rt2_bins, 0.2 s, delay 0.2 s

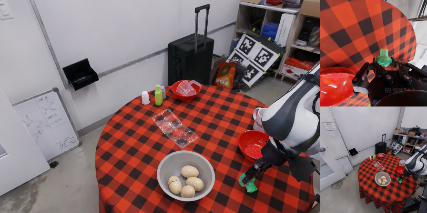R 406 -5 59, 22 40 -89, 9 90 43, 53. Camera 288 468 721, 60 -50 -63, -67 -74 -4

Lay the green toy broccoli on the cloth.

0 128 128 124 128 127 127 216
